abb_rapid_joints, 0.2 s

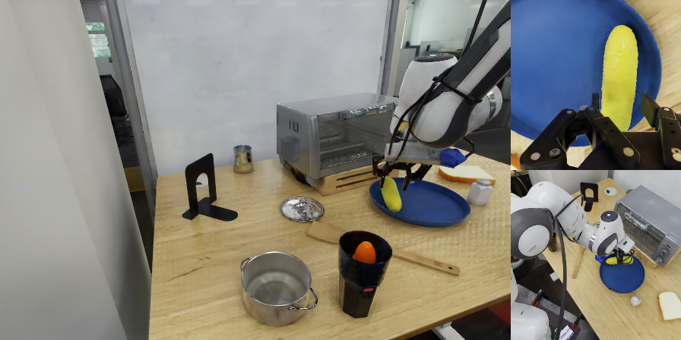R joints 15 18 -32 -136 -1 163 48, 524 -185 53, 13 -20 -97, 88 48 2, 55. Camera 304 548 417, 66 -63 -42, -70 -72 -3
MoveAbsJ [15.5,17.8,-32.0,-136.2,-1.3,163.3,47.7], vmax, fine, tool0;
g_MoveTo 54.7;

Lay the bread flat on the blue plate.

MoveAbsJ [18.8,9.4,-37.9,-139.0,-5.2,156.4,53.8], vmax, fine, tool0;
g_MoveTo 88.2;
